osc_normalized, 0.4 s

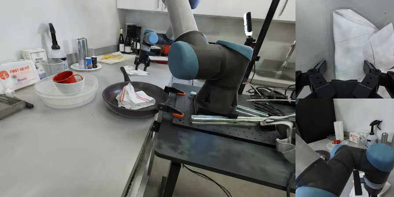R 467 -555 18, 12 15 -98, 62 76 19, 75. Camera 164 557 351, 17 -87 -46, -97 -24 9

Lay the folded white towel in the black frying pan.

[0.017, 0.012, -0.007, 0.000, 0.000, 0.000, -0.77]
